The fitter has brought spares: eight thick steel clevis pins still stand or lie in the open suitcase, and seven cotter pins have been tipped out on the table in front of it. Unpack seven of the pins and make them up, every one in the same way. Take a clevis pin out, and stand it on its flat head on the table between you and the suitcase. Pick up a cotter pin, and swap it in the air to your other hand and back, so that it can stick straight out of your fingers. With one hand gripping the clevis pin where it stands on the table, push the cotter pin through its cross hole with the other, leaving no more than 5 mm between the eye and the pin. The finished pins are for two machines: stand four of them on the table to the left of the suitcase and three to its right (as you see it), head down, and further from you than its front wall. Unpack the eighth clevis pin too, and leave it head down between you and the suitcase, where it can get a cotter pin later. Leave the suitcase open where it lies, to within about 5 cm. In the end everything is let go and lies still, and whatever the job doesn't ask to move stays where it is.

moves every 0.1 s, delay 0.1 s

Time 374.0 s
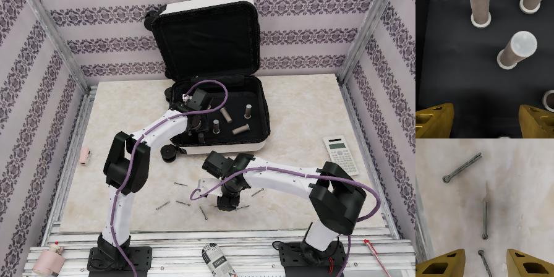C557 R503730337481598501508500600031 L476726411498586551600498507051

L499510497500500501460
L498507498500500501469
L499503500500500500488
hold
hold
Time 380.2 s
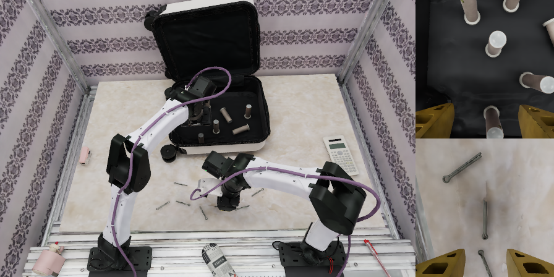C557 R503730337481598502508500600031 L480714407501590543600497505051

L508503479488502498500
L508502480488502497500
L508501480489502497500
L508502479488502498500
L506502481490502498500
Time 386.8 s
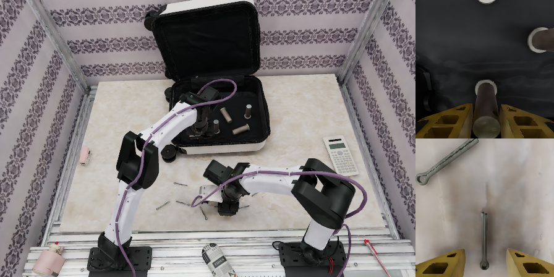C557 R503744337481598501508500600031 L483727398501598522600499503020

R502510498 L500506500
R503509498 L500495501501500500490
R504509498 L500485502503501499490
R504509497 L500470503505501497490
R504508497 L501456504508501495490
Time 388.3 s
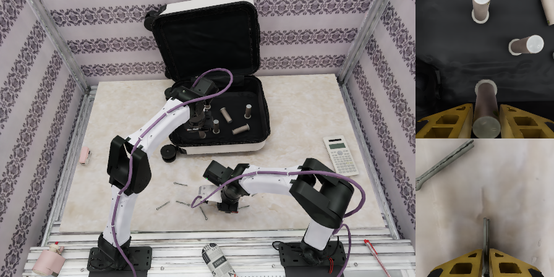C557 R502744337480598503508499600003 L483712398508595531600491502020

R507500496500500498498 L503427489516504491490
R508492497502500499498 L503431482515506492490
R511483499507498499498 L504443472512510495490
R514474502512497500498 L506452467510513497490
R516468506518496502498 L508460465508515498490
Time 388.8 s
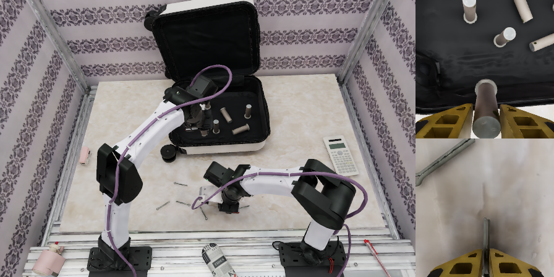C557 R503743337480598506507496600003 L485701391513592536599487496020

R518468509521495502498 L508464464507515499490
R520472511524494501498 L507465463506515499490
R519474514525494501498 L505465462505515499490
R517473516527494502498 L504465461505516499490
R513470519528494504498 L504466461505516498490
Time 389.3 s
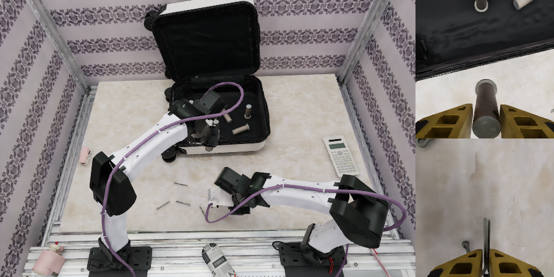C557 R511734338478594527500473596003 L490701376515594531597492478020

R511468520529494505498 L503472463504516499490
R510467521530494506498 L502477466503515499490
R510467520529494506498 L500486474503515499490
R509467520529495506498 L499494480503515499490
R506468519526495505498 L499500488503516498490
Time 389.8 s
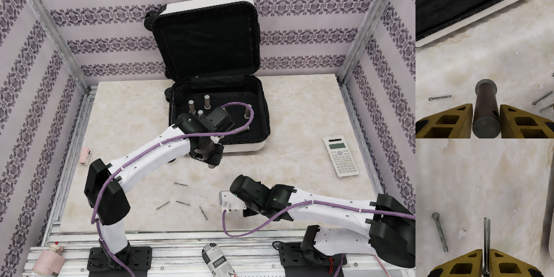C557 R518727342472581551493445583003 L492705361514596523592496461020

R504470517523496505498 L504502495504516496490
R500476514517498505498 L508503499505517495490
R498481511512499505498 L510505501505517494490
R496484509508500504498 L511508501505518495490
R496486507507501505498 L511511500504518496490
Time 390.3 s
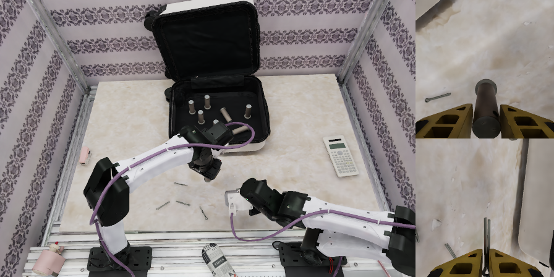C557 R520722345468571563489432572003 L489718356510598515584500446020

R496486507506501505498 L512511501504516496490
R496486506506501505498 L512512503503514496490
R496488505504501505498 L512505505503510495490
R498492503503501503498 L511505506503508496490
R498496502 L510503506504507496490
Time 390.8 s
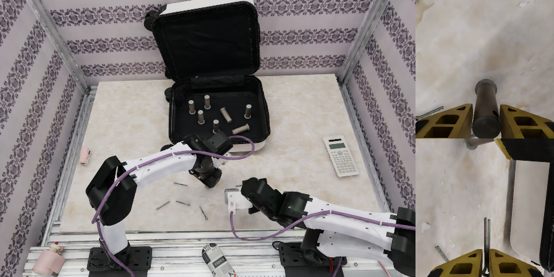C557 R519719346466567566492428569003 L490727354511599512576500435020

L510499506504505496490
L508500505503505496490
L509500505503504496490
L508497505503504496490
L508497505503503496490
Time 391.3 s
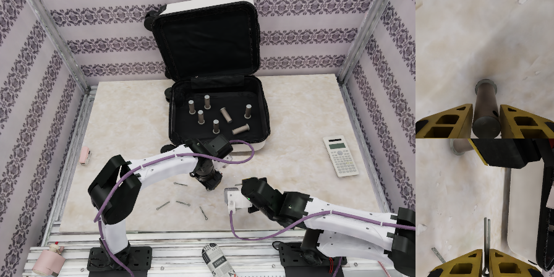C557 R519718347466566567493427568003 L490732354512599512574500432020

L508497505503503496490
L508497505503503496490
L508499505503503496490
L508502505503503496490
L508505505503503496490
L508507505503503496490
L508507505503503496490
L508507505502503497490
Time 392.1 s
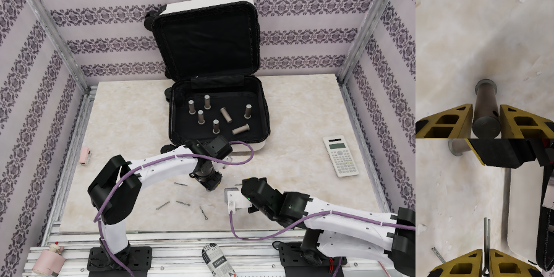C557 R519718347466566567493427568003 L490732354512598513573500432020

L508507505502503497490
L508507505502503497490
L508507505502503497490
L508507505502503497490
L508507505502503497490
L508507505502503497490
L507507504502505497490
L505507503502507497490
L503507502502508497490
L502507501502509497490
L502506501501508498532
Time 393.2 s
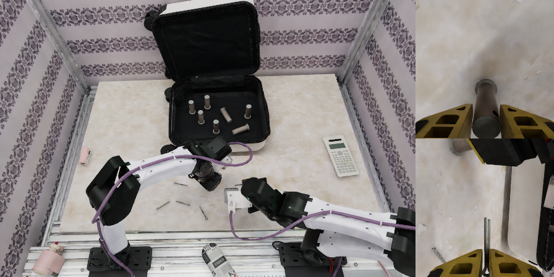C557 R519718347466566567493427568003 L490732354514598514571500430020

L502505501500506498532
L502504501499505499525
L503498502500503498500
L503488503501503498500
L502480503
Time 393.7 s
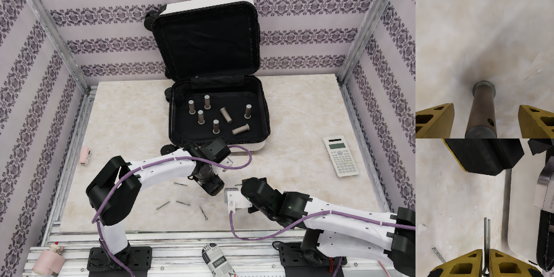C557 R519718347466566567493427568003 L491734354515598513568500427050

L501469502501503497500
L502457503502503496500
R495496502504500501498 L500451503504506491494
R489492505509500501498 L497447503507508486494
R481486509517500502498 L493451502509510481500
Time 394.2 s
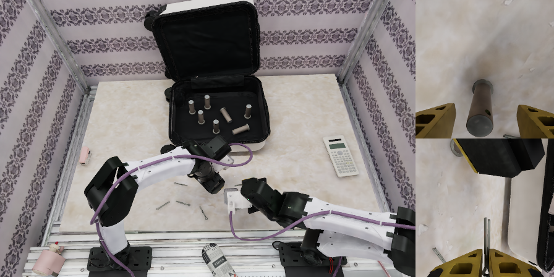C557 R518719346466566567492427568003 L491729354518597513566498425047

R475480515523501503498 L489460501511512478500
R473476518528502504498 L492468502512514476500
R474475520531503504498 L497468505514515474500
R476474520531503504498 L503464507516516472500
R478474519531503504498 L504461508517516470500
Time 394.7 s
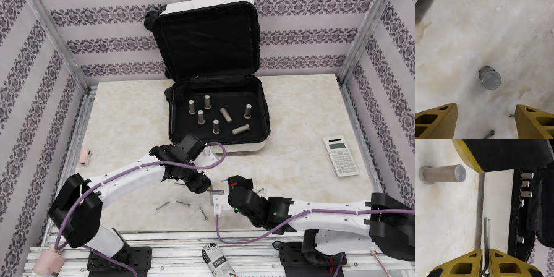C557 R506713349463547580491412547003 L484722352539590518557491418045

R482474516528503505498 L505460508518517469500
R485474513526503505498 L505459507518517469500
R490475510522503505498 L505458506519518469500
R493478508519503505498 L505456505520518469500
R497482506515502504498 L504455504521518469500
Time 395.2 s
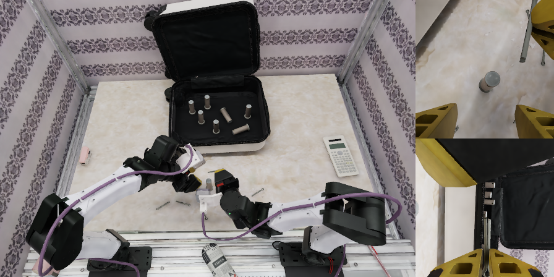C557 R497708355462521590493402520003 L480717353566572520542486411045

R499485504513502503498 L503454502521519469500
R500488503511502502498 L507454502521518471500
R500490503510501502498 L510455502521517473500
R500491502510501501498 L516459501519514479500
R500491502509501502498 L517464502516511483500
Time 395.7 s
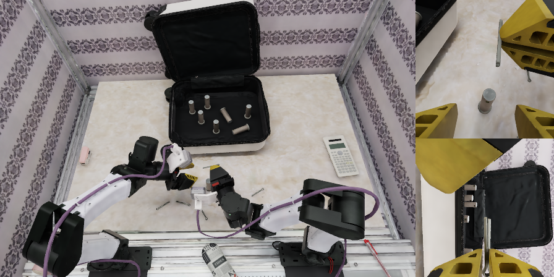C557 R493704356463508592495400507003 L480711354586547517526488404045

R502492502507501502498 L513471503513508488500
R503493501505501502498 L512478503509505492500
R504494501504501502498 L512483501506504494500
R505497501 L510485500505503495500
R505499501 L509486502505502496500
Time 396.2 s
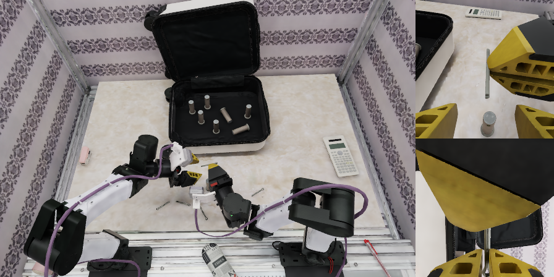C557 R492702357462502593497400501003 L484706355591538516519495402045

R505499500 L509486504504502496500
R505501500 L510487504504501496500
R505503500 L511486505504501497500
R504505500 L508483506505500496500
R503505500 L506483507506499497500
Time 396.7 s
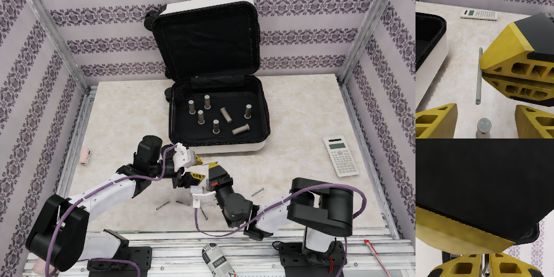C557 R493701357463500593499400499003 L487707354592537513516493402045

R502503500 L504482509506499497500
R501502500 L503483508506499497500
L503483508506499497500
L503482508506499497500
L503483507506500497500
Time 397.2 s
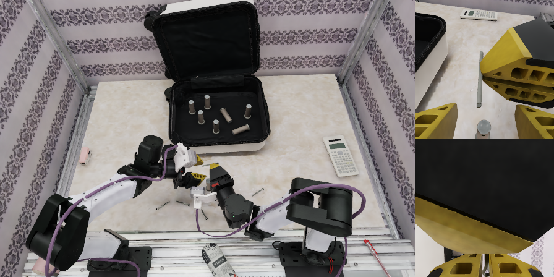C557 R493702357463500593497400499003 L487707354592537514517494402045

L503484506505500497500
L502488504504500497500
L500493502
L500496500
L499497500
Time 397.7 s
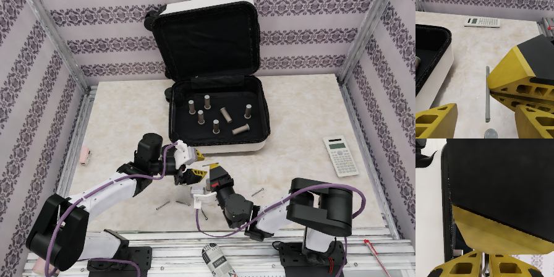C557 R493702357463500593497400499003 L488704356593534515517498402045

L500498499
L500498499
L500498499
L499498499
L500498499
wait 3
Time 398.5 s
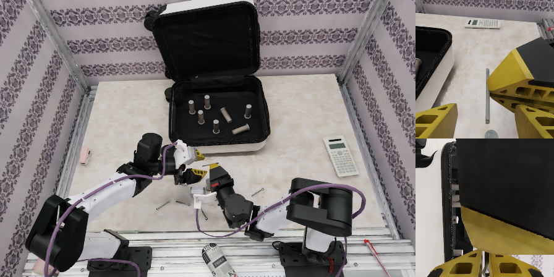C557 R493702357463500593497400499003 L488703356593534516517498402045

hold
L500500499500500500460
L500501499499500500460
L500500499499500500478
hold
hold
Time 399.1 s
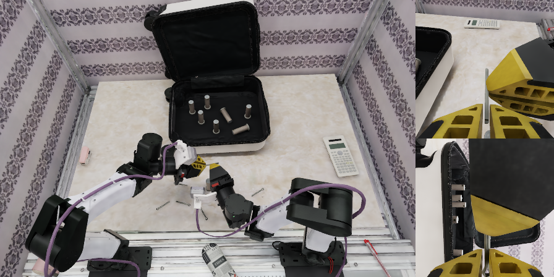C557 R493702357463500593498400499003 L488703356593534515517498401003

hold
hold
R500500501500500499528
R500500501500500499528
R500500500500500499519
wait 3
R503500497499500500500
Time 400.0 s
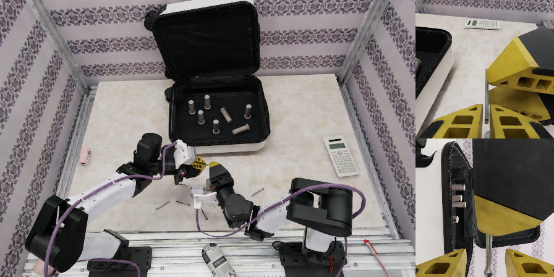C557 R493702357463500593497400499029 L488702356593533515517497402003

R507500494498499500500
R512499492494497502500
R515495490491496505500
R512494491486492508500
R509499492481489509500
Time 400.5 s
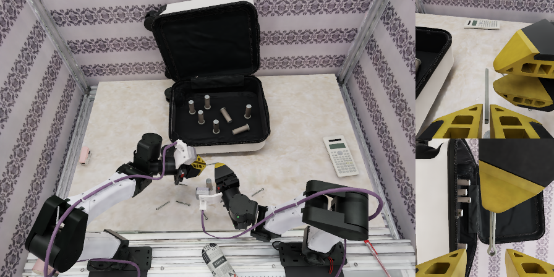C557 R498701355463505593498400504029 L488702356593533515517497402003

R506508493476486507500
R507514494473485505500
R504518493472484505500
R502515492471483506500
R498509491471482508515
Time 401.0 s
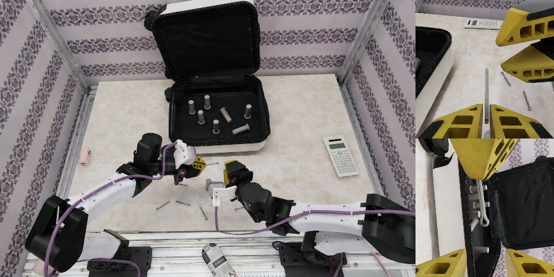C557 R505702355452523585506405530029 L488703356593533515517497402003

R495500491472482510515
R490495491472482512508
R488494491472481512500
R487492491473481513500
R486490491473480513500
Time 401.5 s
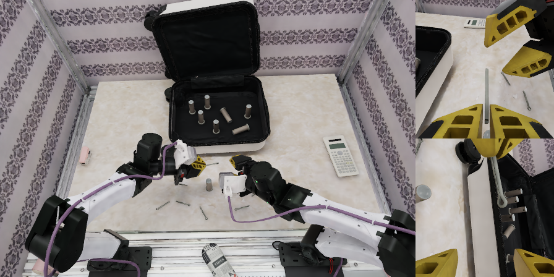C557 R508706357440545566508421560044 L488703355593534515517497402003

R485490490473480513500
R485491490473480513500
R486490489474480514500
R487488489474480514500
R487486490474481515500
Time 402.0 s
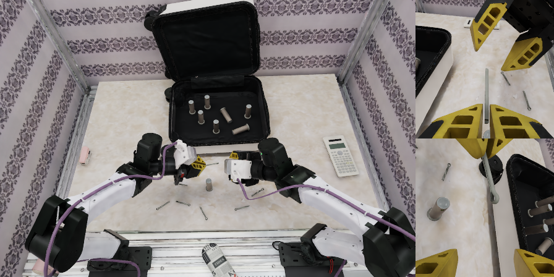C557 R508707359427555541505445584044 L488703355593534515517497402003

R488484490474481515500
R489485489474481515500
R491485489474481515500
R492485489475481514500
R493484489476481514500
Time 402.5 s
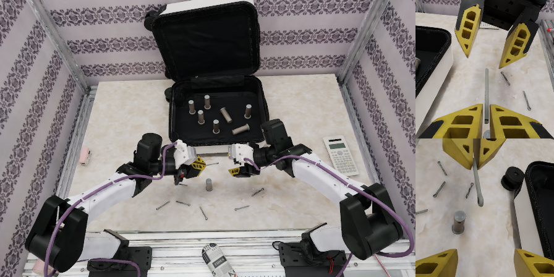C557 R506707360417554512498476597044 L488703355593534515517497402003

R492484488479483514500
R491484486481485513500
R488484485486488511500
R486483487491491510500
R486483489495494508500
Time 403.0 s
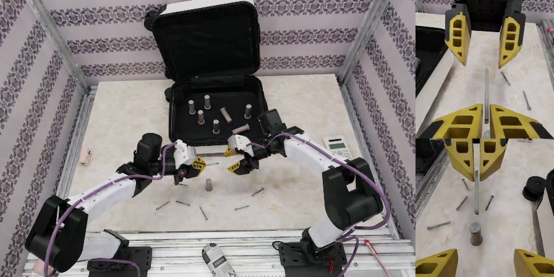C557 R504707360412547490487496599044 L488703355593534515517497402003

R485484490496495507500
R487486491496495507500
R487486493497496507500
R486486494498496507500
R485487494498496507500
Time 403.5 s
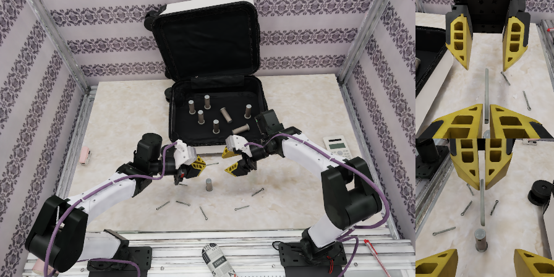C557 R502707359412546488486499599044 L488703355593534515517497402003

R485488493498496506500
R488489494498496506500
R491490495498497505500
R493491495499497505500
R493491495499497505500
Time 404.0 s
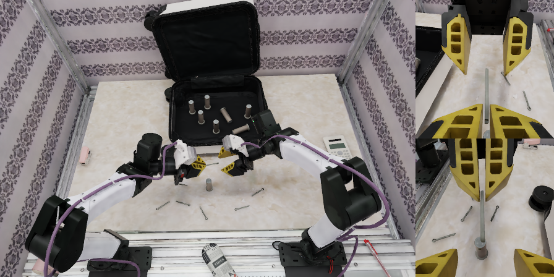C557 R500706358411545487486499599044 L488703355593534515517497402003

R494491494499496505500
R494492494499496505500
R495492494499496504500
R496493495499497504500
R498495497499498502500
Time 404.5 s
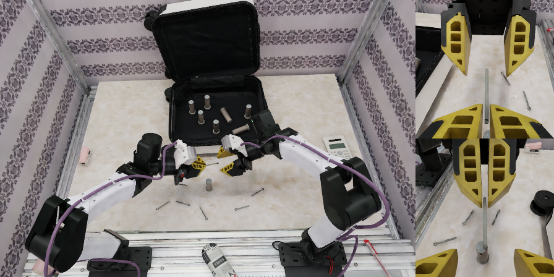C557 R498704357411542486484499599044 L488703355593534515517497402003

R499497499
R499498500
hold
hold
hold
hold
